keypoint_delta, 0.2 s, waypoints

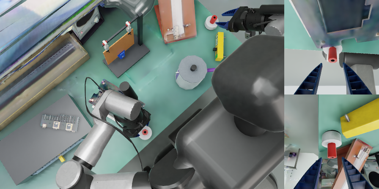R 353 1109 566, -52 76 39, -60 0 -80, 46. L 3 1099 68, 27 94 -23, 65 0 76, 47. Camera 1202, 0 98 19, 100 0 0

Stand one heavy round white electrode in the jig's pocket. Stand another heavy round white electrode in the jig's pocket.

R496505503498501495504501503 L502509498497499496503499503
